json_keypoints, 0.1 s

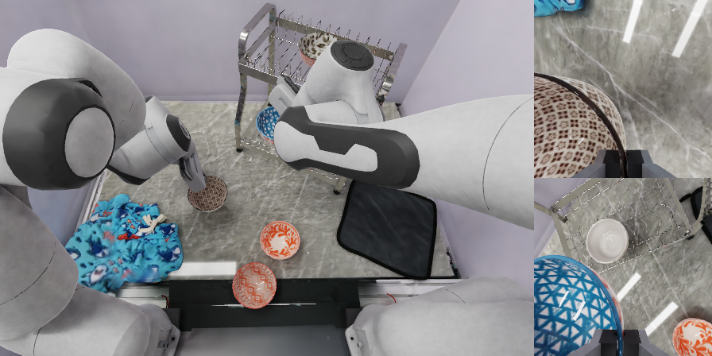R 409 -72 314, 22 20 -95, -72 -63 -30, 4. L 416 188 101, -18 -39 -90, 90 31 -31, 4. Camera -36 6 856, 51 -2 -86, 0 -100 2
{"right": {"points": [382.5, -95.5, 428.7, 417.8, -63.9, 317.8, 400.3, -79.3, 310.5]}, "left": {"points": [437.8, 234.6, 209.1, 426.8, 191.7, 97.0, 405.2, 184.3, 104.5]}}

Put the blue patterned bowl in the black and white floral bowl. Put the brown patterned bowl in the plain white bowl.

{"right": {"points": [379.9, -100.1, 484.6, 416.4, -71.6, 373.4, 401.4, -83.4, 367.3]}, "left": {"points": [421.2, 237.2, 266.5, 411.4, 192.3, 155.2, 394.2, 184.5, 161.6]}}
